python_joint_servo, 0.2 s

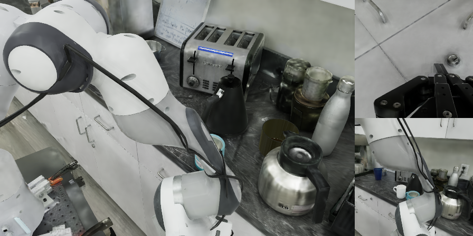R joints -35 38 -8 -125 84 124 -108, 465 -228 114, 58 52 -63, -4 79 61, 0. Camera 88 -651 925, 43 63 -65, 83 -56 0
arm.servo_j([-0.620, 0.659, -0.142, -2.189, 1.467, 2.160, -1.881])
arm.gripper.move(0.000)

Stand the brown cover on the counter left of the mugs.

arm.servo_j([-0.607, 0.520, -0.191, -2.307, 1.403, 2.194, -1.852])
arm.gripper.move(0.040)
